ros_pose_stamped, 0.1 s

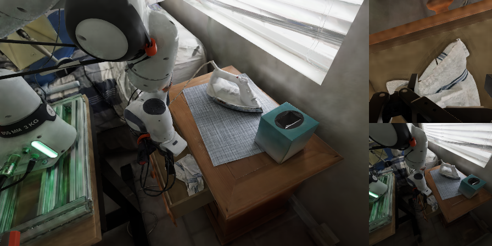R 314 -66 -147, -2 0 -100, 31 95 -1, 87. Camera 281 -499 561, 18 65 -73, 91 -40 -13
pose: {position: {x: 0.3139, y: -0.0661, z: -0.1466}, orientation: {x: -0.157, y: -0.988, z: 0.002, w: 0.008}}
gripper: {position: 0.0874}

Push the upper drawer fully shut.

pose: {position: {x: 0.3067, y: -0.0784, z: -0.0848}, orientation: {x: -0.165, y: -0.986, z: 0.000, w: 0.020}}
gripper: {position: 0.0872}
